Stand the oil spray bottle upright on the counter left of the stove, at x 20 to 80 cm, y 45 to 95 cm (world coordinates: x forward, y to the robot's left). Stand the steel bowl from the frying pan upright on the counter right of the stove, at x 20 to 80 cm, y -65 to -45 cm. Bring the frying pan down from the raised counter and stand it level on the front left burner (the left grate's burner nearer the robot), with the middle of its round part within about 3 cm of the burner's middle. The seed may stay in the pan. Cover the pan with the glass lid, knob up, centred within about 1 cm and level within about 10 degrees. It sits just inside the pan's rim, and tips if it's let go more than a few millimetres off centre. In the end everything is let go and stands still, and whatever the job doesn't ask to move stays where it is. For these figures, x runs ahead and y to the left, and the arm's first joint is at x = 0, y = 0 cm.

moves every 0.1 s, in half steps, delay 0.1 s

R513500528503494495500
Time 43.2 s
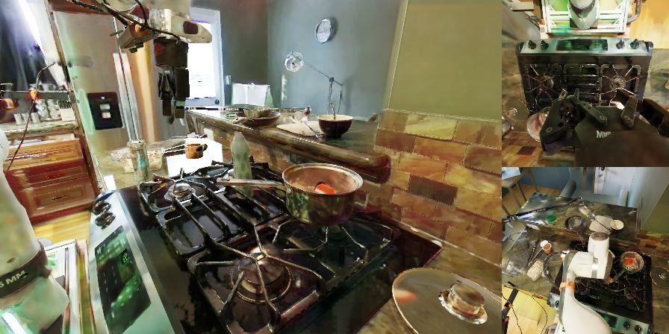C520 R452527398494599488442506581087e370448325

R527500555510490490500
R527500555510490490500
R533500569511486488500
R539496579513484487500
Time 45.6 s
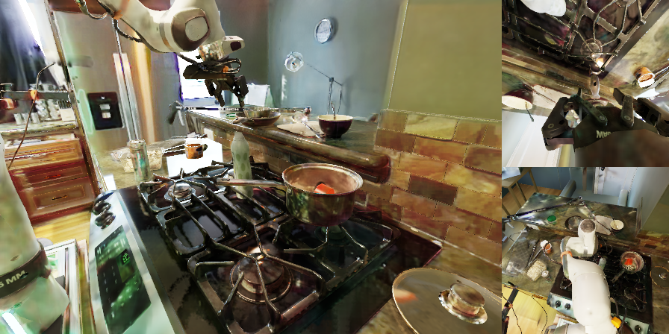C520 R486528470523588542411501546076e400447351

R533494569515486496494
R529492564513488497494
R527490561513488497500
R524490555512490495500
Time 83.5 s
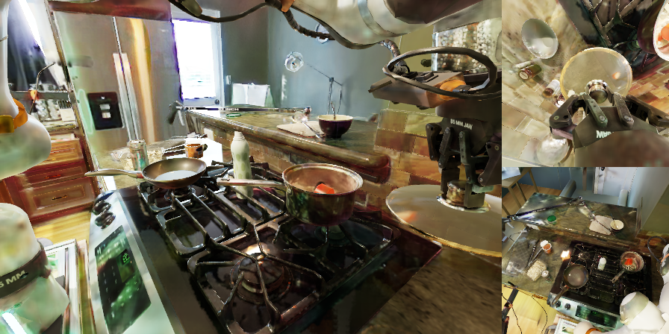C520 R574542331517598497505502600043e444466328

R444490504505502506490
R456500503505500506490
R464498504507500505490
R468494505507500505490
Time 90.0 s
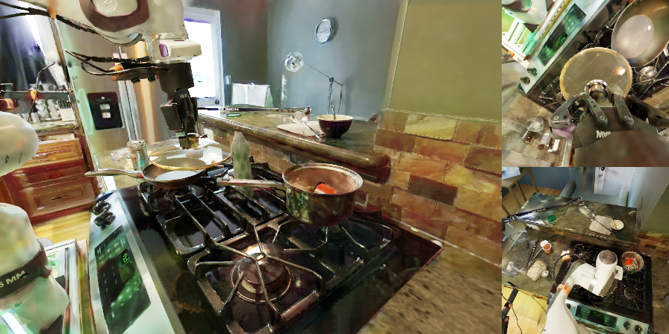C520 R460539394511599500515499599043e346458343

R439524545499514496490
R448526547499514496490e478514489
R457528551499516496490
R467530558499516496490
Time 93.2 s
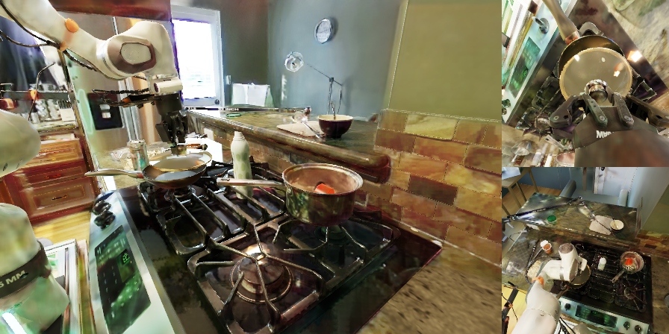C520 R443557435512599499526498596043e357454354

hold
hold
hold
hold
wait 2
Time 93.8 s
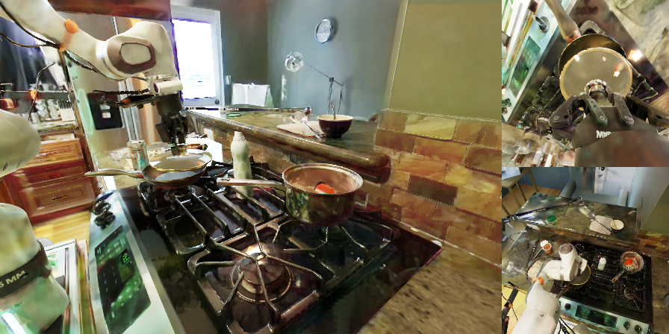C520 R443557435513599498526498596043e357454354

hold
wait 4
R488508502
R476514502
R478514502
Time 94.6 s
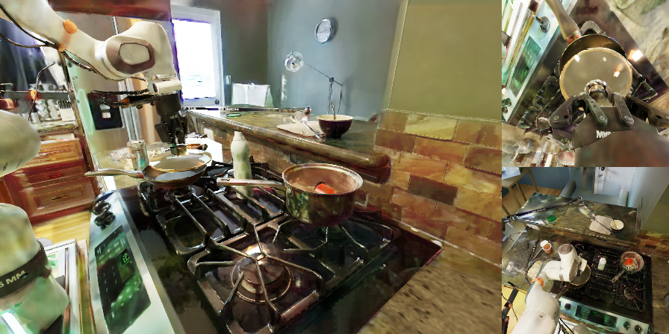C520 R442558435513599498526499597043e356454353

R477518503
R478520505
R478520505
R478520505
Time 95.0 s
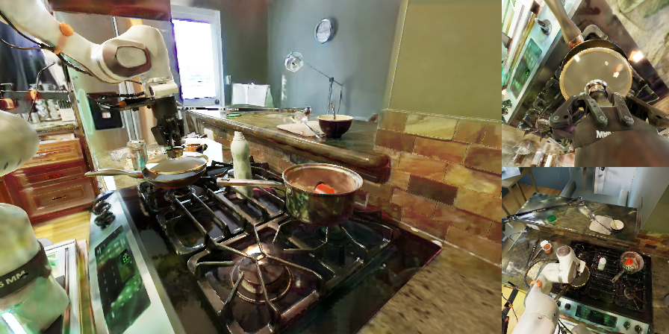C520 R440560434513599498525499597043e356454353

R479520506
R485516507
R488516507
R491518508
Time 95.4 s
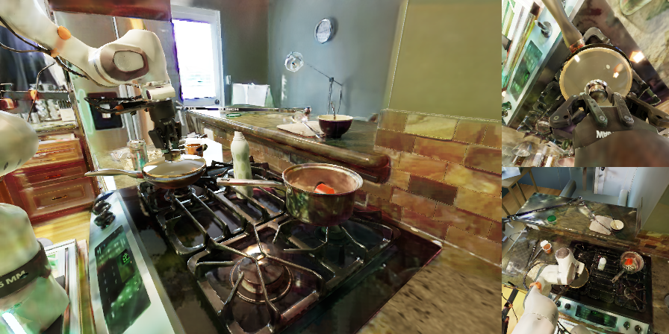C520 R438562434513599497525499597043e355454352

R492518506
R494514508
R494512508
R495508509
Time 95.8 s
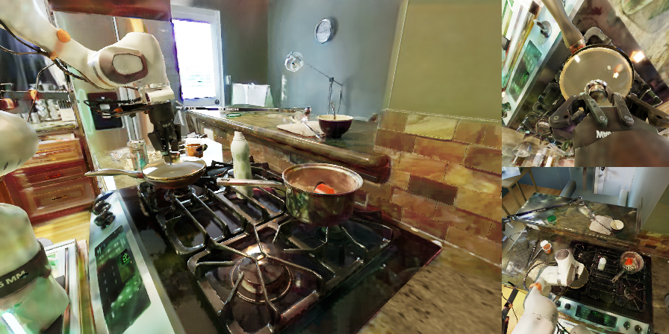C520 R437564434514599497525499597043e355454352

R495508509
R495506509
R495506509
R496506508
R499504506
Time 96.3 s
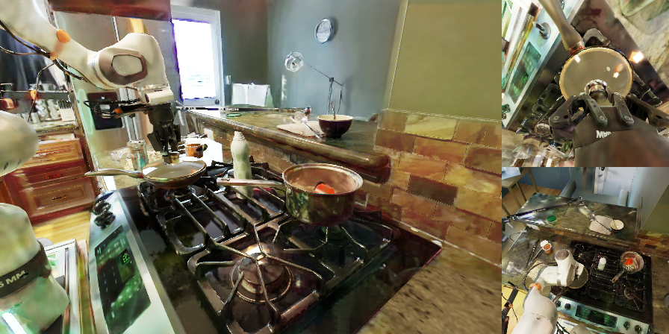C520 R436564435513599498525498597043e355455352

R501504504
R500504503
R500502503
R498502501
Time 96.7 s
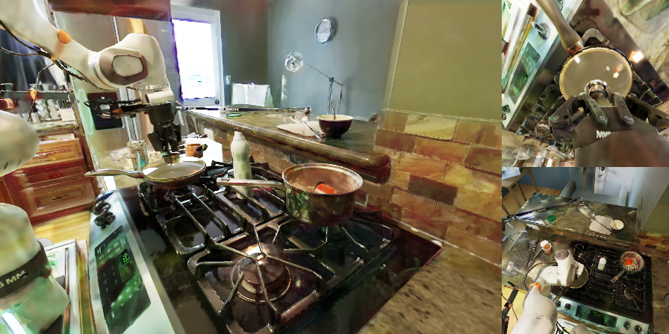C520 R437564435513599498526498596043e355455353

R497502503
R497502503
R498502501498498501529
R500500500498498501529
R502498499498498501529
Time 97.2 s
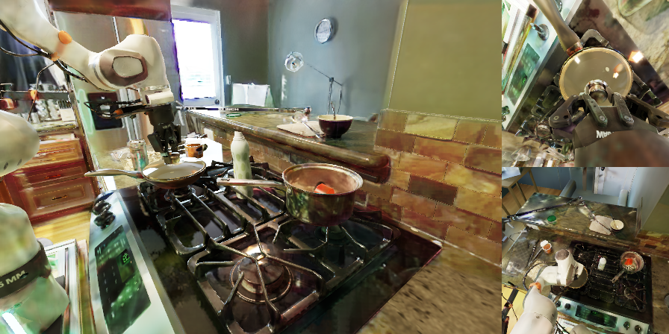C520 R436565435513599499527498596047e355455353

R500498497498498501521
R500500497498498501513
hold
hold
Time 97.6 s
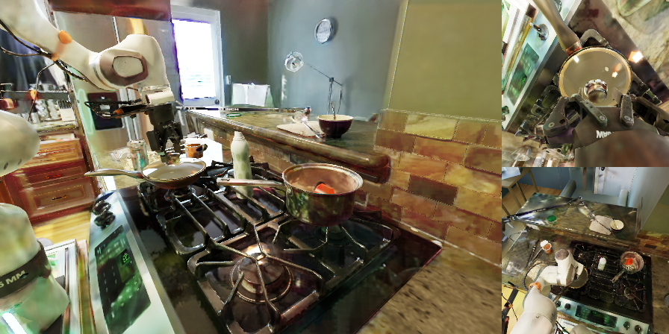C520 R437564436513599499526498596072e355455353

hold
hold
hold
hold
hold
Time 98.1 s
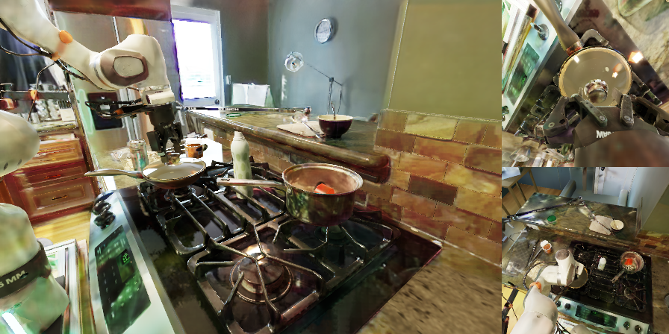C520 R437565435512599499526498597072e355455353

hold
R499480498
R499464498
R503428495499498498500
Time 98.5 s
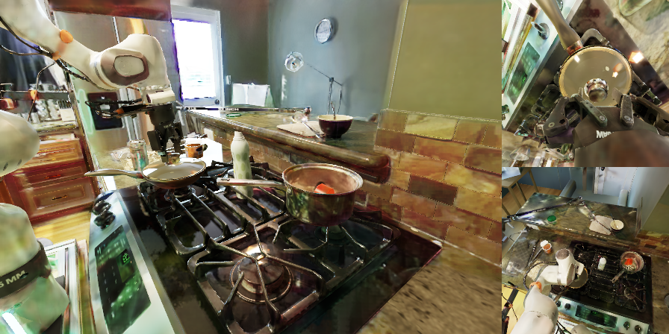C520 R437564435512599498526499597072e355454353

R508398491499496496500
R527390476497484487500
R542396463496474480500
R554422453494468474505
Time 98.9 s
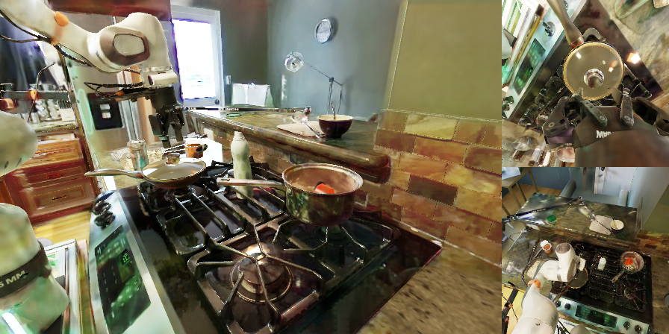C520 R442549434515599499519498598072e353455350

R559444446496464473505
R561462442497462471506
R567472440499460470500
R570476440502460467500
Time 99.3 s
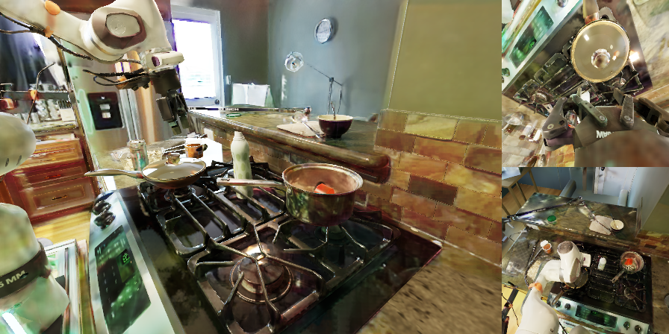C520 R452540427526597501500499600079e349457346

R571476442502460467500
R570474443505460468500
R567474446506460469500
R544482459505472475500
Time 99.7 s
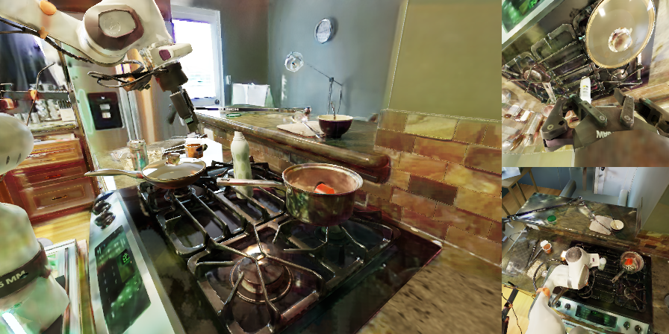C520 R464536419538592509479499598079e347457342

R536486462505474478506
R532486469505476478506
R531484472506478479500
R527486473506482482500
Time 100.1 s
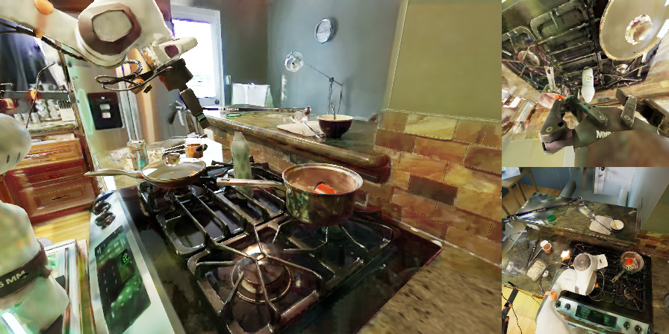C520 R470534415543589515469499595086e347457339

R522488477506484485500
R516490482504486486500
R513492484505488488500
R510494487504490489500
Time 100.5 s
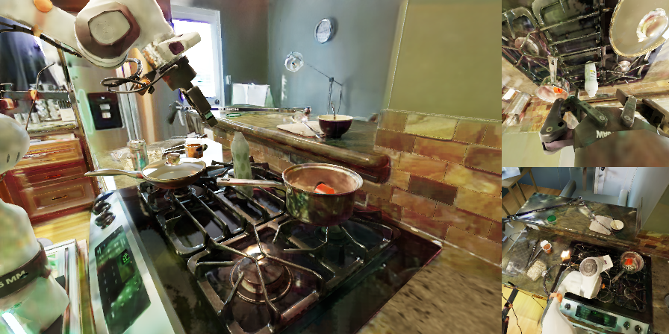C520 R475532412547586520461500592085e347457336

R510494487504490489500
R508494488505490491500
R507496489505492491500
R502498493505494493500
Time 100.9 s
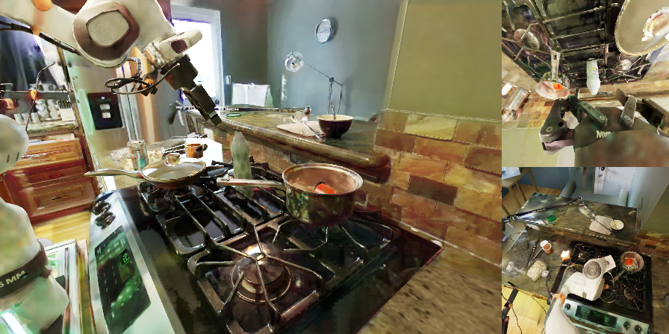C520 R477531410548585522457500590085e348456334

R499500498505496493500
R497500500503498495500
R496500501503498495500
R497500500503498495500
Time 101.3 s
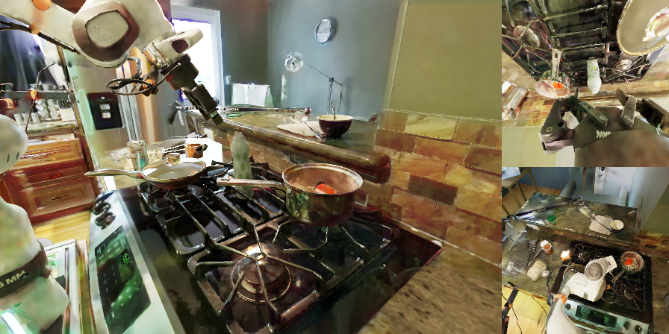C520 R477531410548584523456500590085e348456334

R496500498
R496500498
R496498498
R499496498
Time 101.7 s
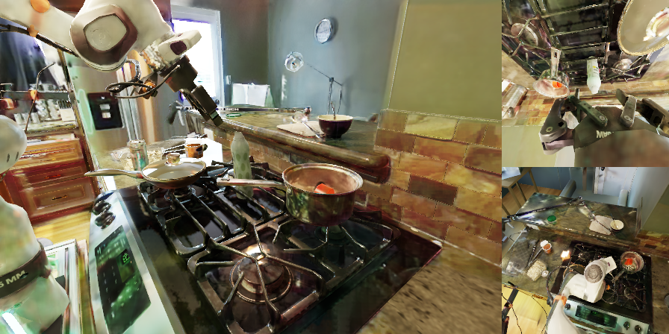C520 R477531410550583525455500589085e348457333

R499498498
hold
hold
hold
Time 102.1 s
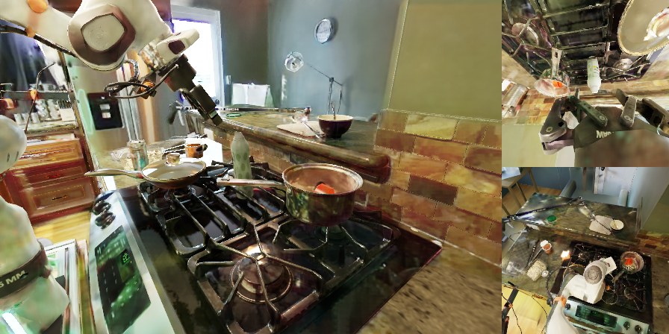C520 R477531409550583525455501589085e347457332

hold
R517524512502500499500
R532548520503500495500
R532550520
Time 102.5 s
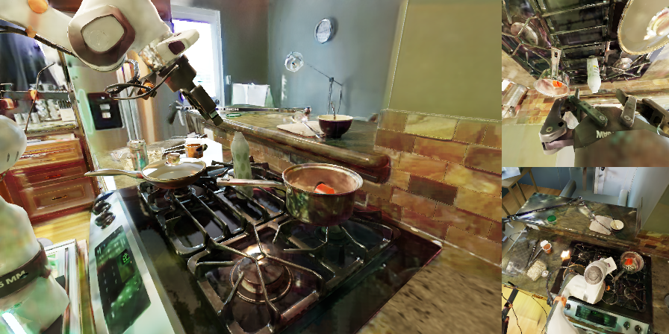C520 R478532410552581526455500589085e349456333

R540566527502500499500
R548572530502500496500
R556576534
R560586536502502499500
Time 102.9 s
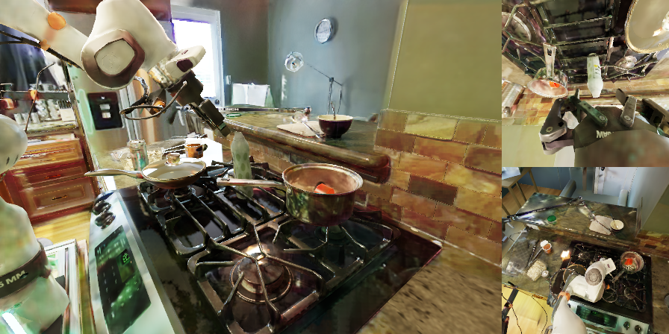C520 R482539412554579527454500589085e356452337

R563588539
R557574538501502502500
R549560540
R543548543
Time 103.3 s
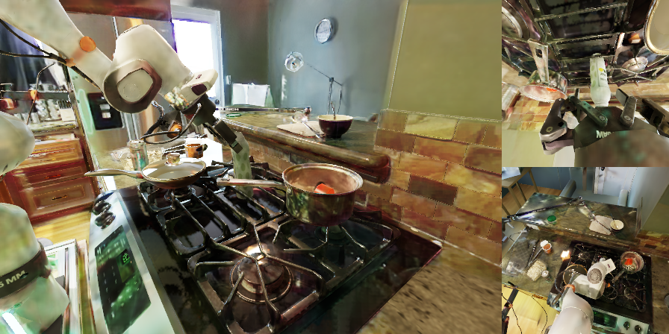C520 R489551414556579526455502589085e369448346

R530530537505500503460
R521516532505500503460
R513506525505502503460
R511502522504502502460
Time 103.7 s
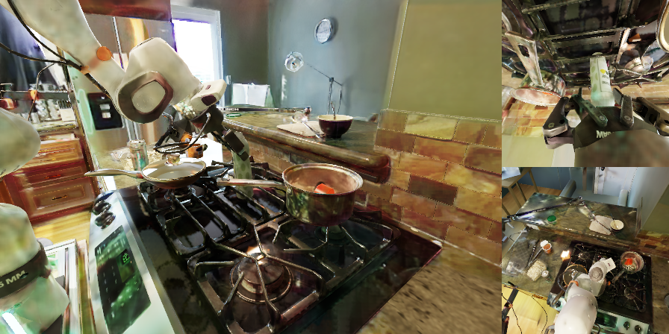C520 R493556417555579527454501589064e378447351

R508500519503502503460
R508502516503502503460
R507502515503502503460
R505502512503502503460
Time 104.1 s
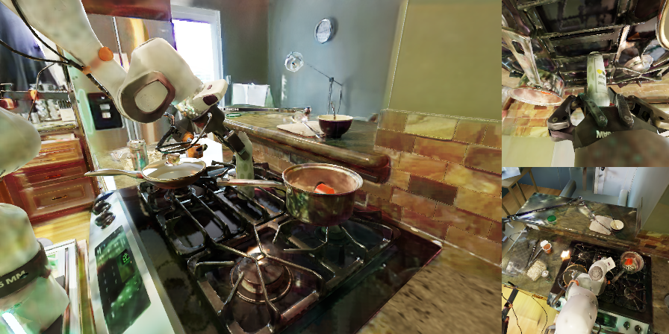C520 R494555418556578527455501589051e379447351

R502502509501500502460
R498502504
R497502503
R496502501
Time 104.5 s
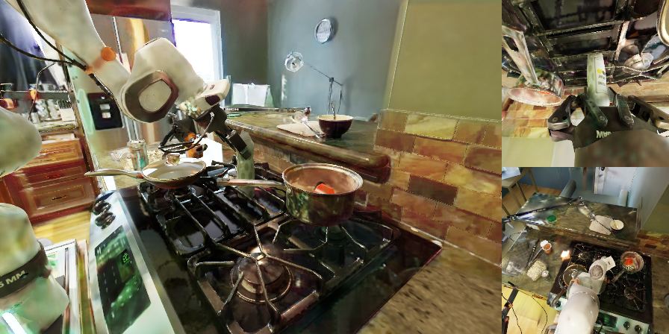C520 R494555419555579528455500589051e380447351

R496502501
R494486499
R493470498
R492436496
R492404491
R494394489
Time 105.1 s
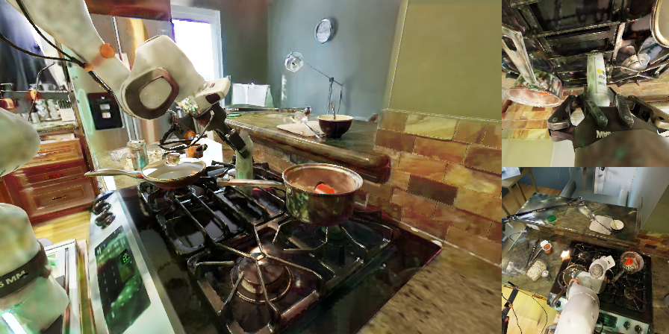C520 R494553420553580528455499589051e378447349

R493396488
R490424488
R490450488
R493468488
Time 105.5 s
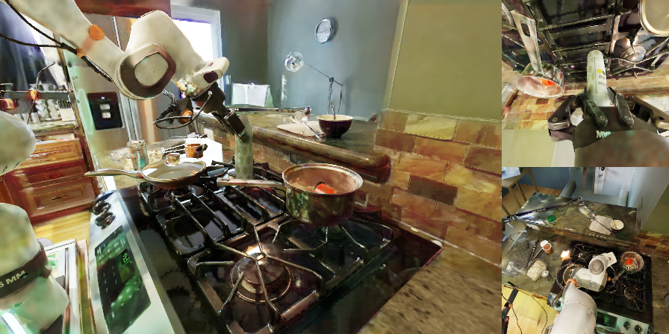C520 R493543420554579527456499590051e371448346

R495478488
R497482490
R496488493
R496494495
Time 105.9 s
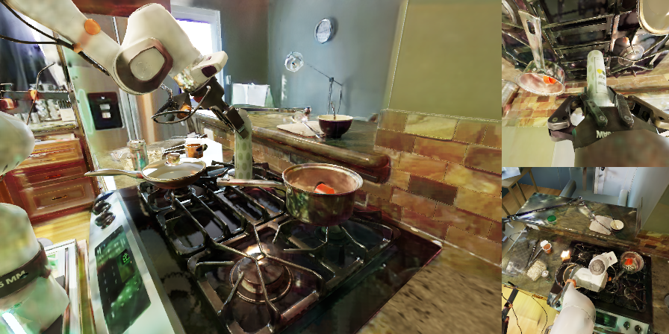C520 R493540419555579528455499589051e369448345

R496500495
R497502497
hold
hold
